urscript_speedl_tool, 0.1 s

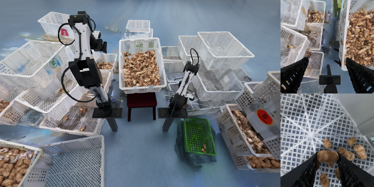R 479 987 680, 41 88 -25, -46 -3 -89, 45. L -269 419 680, 2 88 47, 100 -2 1, 94. Camera 1039, 1 78 62, 100 -1 0

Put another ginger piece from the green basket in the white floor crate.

speedl(in_tool([0.000, 0.000, 0.000, 0.02, 0.02, 0.00]), a=5) # right
rq_move(146) # right
speedl(in_tool([0.000, 0.000, 0.000, 0.00, 0.00, 0.00]), a=5) # left
rq_move(0) # left
